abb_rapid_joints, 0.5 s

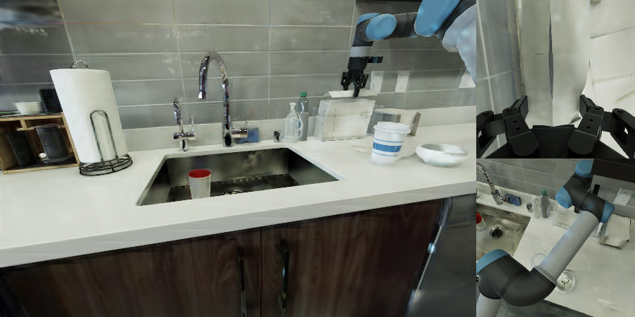R joints -218 -48 41 -92 -87 70, 728 -383 211, 15 -5 -99, -94 31 -16, 64. Camera 135 530 239, 84 -43 -33, -47 -88 -4
MoveAbsJ [-218.2,-48.0,40.9,-91.7,-86.7,70.3], vmax, fine, tool0;
g_MoveTo 63.8;

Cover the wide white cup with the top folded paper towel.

MoveAbsJ [-218.1,-47.7,40.0,-91.2,-86.8,70.4], vmax, fine, tool0;
g_MoveTo 64.0;
